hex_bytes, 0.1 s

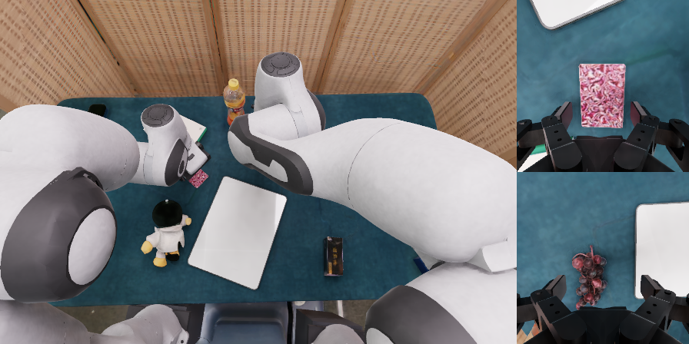R 36 714 350, -2 100 0, -38 -1 -92, 85. L -214 848 330, 0 100 0, -65 0 -76, 68. Camera 878, 1 93 36, 100 -1 0

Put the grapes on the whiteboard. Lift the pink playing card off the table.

7837D383F8027FE81A000800800800800800800333
